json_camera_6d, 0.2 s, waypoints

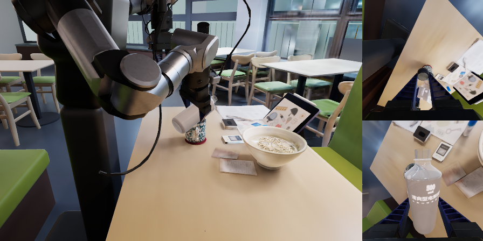R 51 -22 855, 8 62 78, 65 56 -51, 66. L -71 -224 1006, 0 92 39, 81 -23 54, 30. Camera 468, 0 -92 -39
{"right": {"position": [0.051, -0.022, 0.855], "rotation": [0.753, -0.554, 0.356, 0.653, 0.560, -0.510], "gripper": 0.066}, "left": {"position": [-0.071, -0.224, 1.006], "rotation": [-0.591, -0.309, 0.745, 0.807, -0.231, 0.544], "gripper": 0.030}}

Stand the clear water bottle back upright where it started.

{"right": {"position": [0.004, -0.031, 0.861], "rotation": [0.736, -0.542, 0.406, 0.677, 0.591, -0.438], "gripper": 0.025}, "left": {"position": [-0.071, -0.228, 1.018], "rotation": [-0.596, -0.309, 0.741, 0.803, -0.231, 0.549], "gripper": 0.000}}
